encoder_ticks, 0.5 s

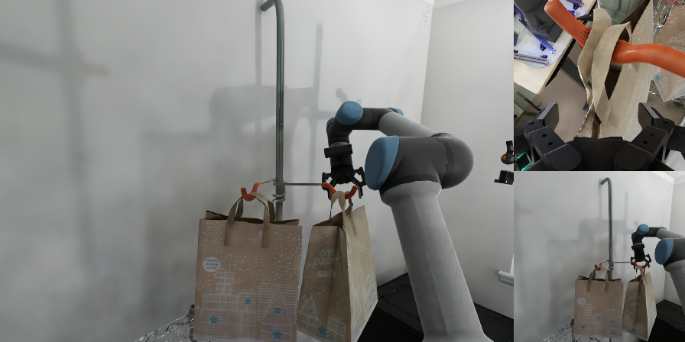R joints -221 -50 36 -41 -89 -156, 540 -283 338, -42 39 -82, 86 46 -22, 85. Camera 44 609 596, 71 -68 -17, -69 -72 1
-466,1477,2459,1581,1040,275,85

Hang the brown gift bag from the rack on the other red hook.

-485,1476,2392,1610,1058,260,85
